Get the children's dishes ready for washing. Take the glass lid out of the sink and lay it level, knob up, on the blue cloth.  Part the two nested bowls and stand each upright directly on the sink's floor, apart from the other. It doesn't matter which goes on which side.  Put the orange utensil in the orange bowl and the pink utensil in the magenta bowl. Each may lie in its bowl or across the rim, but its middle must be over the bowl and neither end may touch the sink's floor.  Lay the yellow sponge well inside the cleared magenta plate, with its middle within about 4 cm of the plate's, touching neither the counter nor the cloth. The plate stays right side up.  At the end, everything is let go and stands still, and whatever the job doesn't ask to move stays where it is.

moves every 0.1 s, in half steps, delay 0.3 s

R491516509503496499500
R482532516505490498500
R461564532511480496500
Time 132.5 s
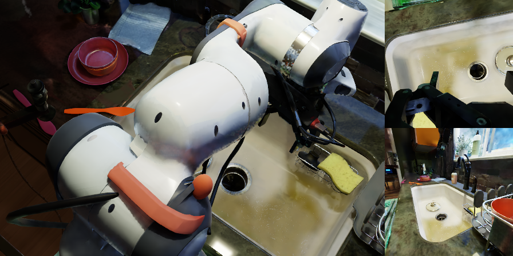C560 R545713363479595476432504574088e480618295

R441590546515472496500
R422616559520466496500
R411630562522462495500
R407636563523460493500
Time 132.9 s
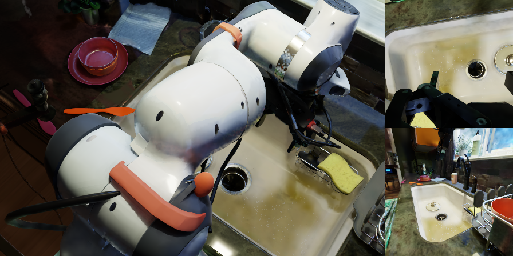C560 R542720367482596478427503569088e479618295

R407638563525458494500
R409638563524458496500
R411638564524458496500
R412640567524458496500
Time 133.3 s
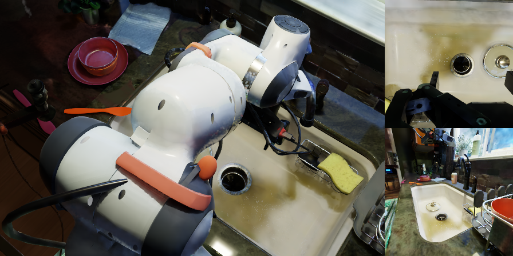C560 R530740377490598486415499553088e480618298

R411642569522458495500
R411642569521458497500
R413642570521458497500
R419634566519462498500
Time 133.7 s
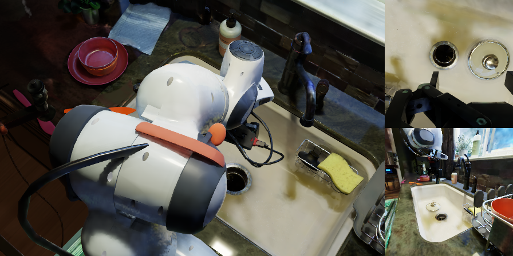C560 R517760387497600497406498533088e484619308

R425628562519464498500
R436616556515466496500
R444604553514470498500
R458586549511478496500
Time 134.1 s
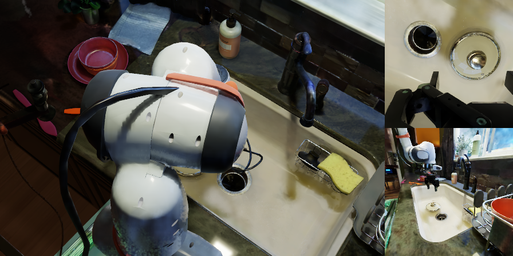C560 R505780396499600508401498513088e490623326

R467574547510482498500
R478556538506488496500
R485542533505490498500
R494524523503494497500
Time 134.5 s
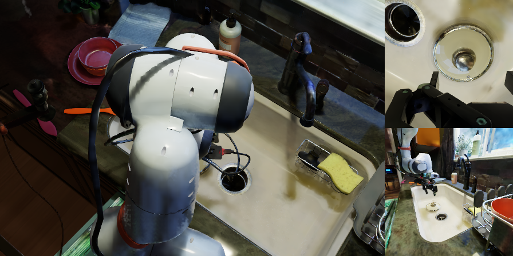C560 R497793402498599515400499499088e494631342

R501512518
R505504513
R504500511
R505500509
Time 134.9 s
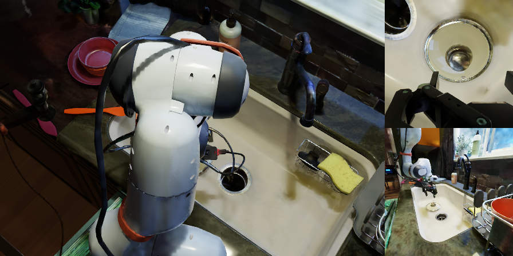C560 R494798404498599517400499495088e493636349

R503500508
R502500505
R500502504
hold
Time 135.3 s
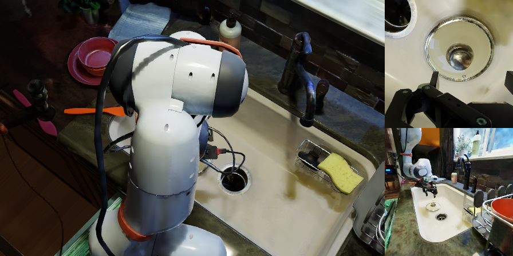C560 R494798405499599517400500495088e493636350

hold
hold
hold
hold
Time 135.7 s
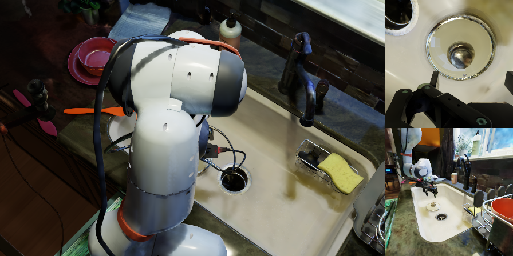C560 R495798406499599517400500494088e492637350

hold
R501514503
R501530507
R501556512
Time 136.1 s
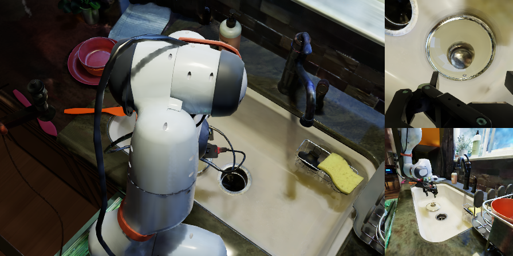C560 R495798406499599517400500494088e492637351

R501576518
R501586521
R501586521
R501578521
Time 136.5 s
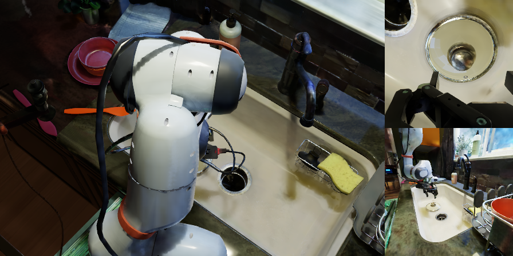C560 R495803407499599517400500494088e493641355

R501570518
R501554516
R500542513
R502526510
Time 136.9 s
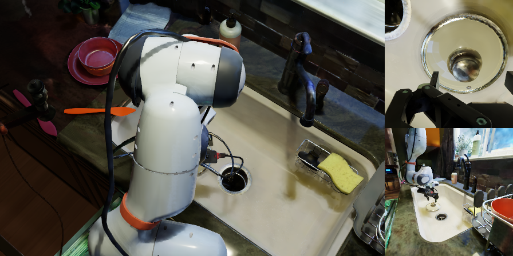C560 R495814409499599516400500494088e494650363

R501514507
R500504504
hold
hold
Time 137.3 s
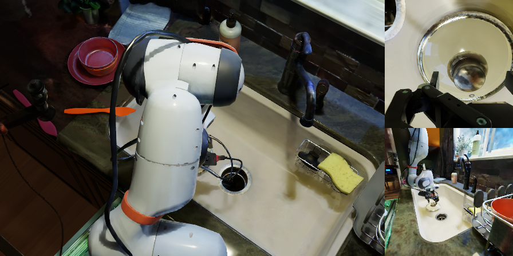C560 R495819410499599516400500494088e494655367

hold
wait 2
R501500498500500500460
R501500498500500500460
R501500498500500500460
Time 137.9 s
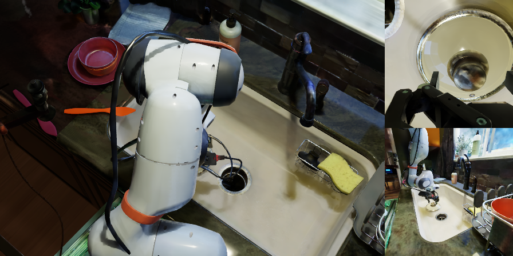C560 R495819410499599517400500494088e494656367

R501500498500500500460
R501500498500500500460
R501500498500500500460
R501500498500500500460
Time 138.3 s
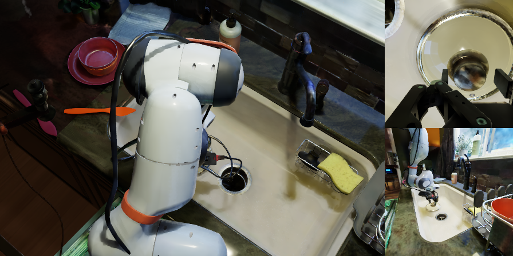C560 R495819410499599517400500494055e494656367

R501500498500500500460
R499500497500500500460
R499500497500500500460
hold
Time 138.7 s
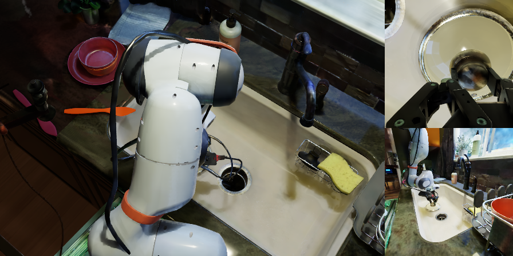C560 R495819410499599517400500495043e494656367

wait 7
R497478501
R497458503
R495408506
R495362511
R494314513
R496284509
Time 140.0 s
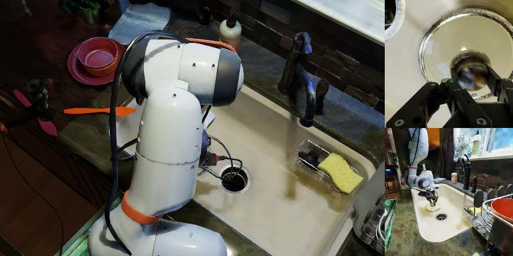C560 R495818410499598518400500494043e493652364

R498268504
R502266496
R503270499
R503276503
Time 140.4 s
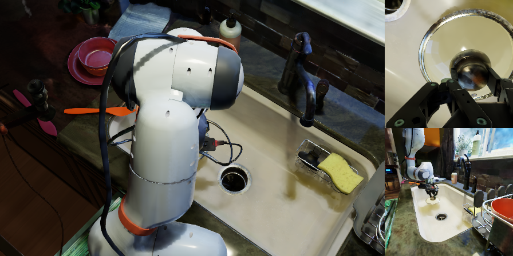C560 R492796415498598518400499493043e491638350

R493292530
R481306555
R464340596
R453372630
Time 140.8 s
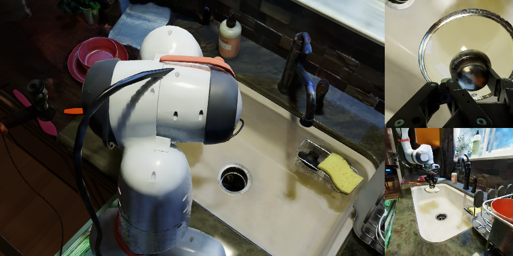C560 R490766418498598517400499494043e487623327

R444416659
R440452677496504498490
R440482691496506498490
R441498698495506497490
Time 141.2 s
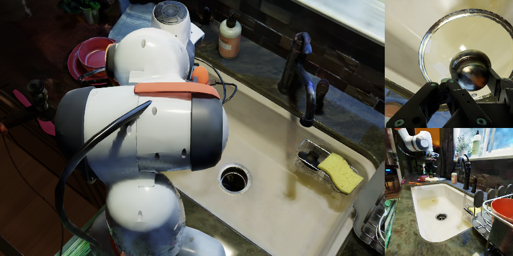C560 R482745431498598519400499492043e483621321

R445508704495506497490
R446508706497506497490
R451510705497508497490
R456512698498508495490
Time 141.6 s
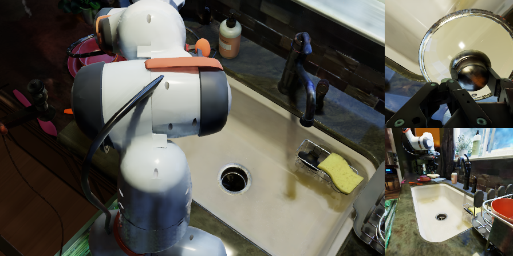C560 R469744455497598518400498491043e485628337

R468514683499510493490
R478518671500510491490
R489522647500510491490
R499524630500510491490
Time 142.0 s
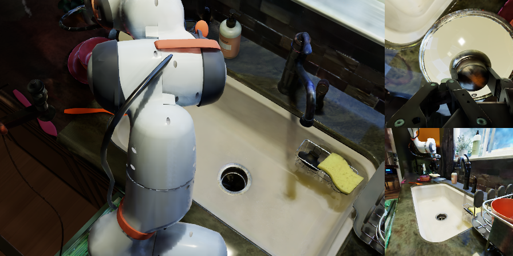C560 R457746479494598517401496490043e484642356

R510530606501510489490
R519536588502510490490
R527542565502510490490
R533546548502510490490
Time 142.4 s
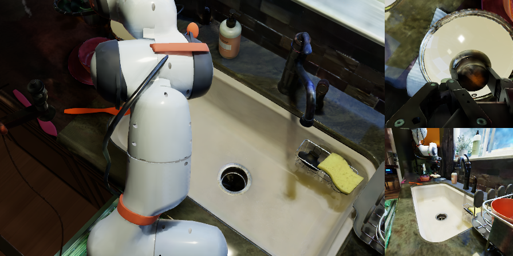C560 R450752494494599516401495490043e480658369

R539538536501510487490
R542526528503508488490
R541506526503508488490
R540498523503508488490
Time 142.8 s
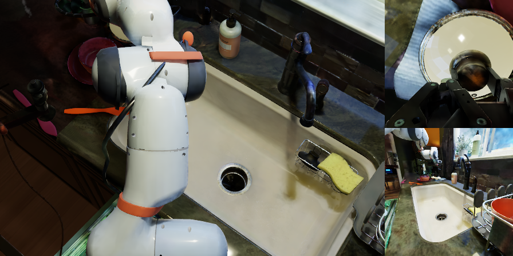C560 R448761499494599515401495491043e478668374

R539498520502508490490
R539498520502508490490
R540498519502508490490
R538498518502508490490
